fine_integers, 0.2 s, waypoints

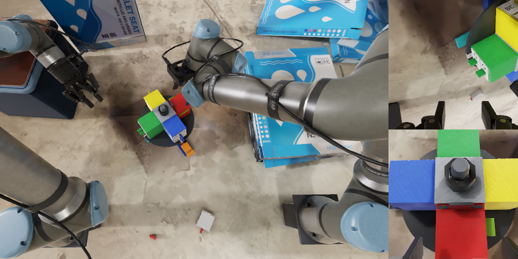R 478 51 210, -23 33 -92, 81 58 0, 87. L 427 380 261, -49 -51 -70, 32 -86 40, 45. Camera 75 7 945, 33 -1 -94, -1 -100 1
47769,5138,21016,-12664,-24537,-2639,8728,42701,37953,26131,25016,2645,-8057,4508

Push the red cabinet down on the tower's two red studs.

47270,5893,21714,-12930,-25073,-2308,8655,42686,37945,26122,25017,2643,-8052,4533
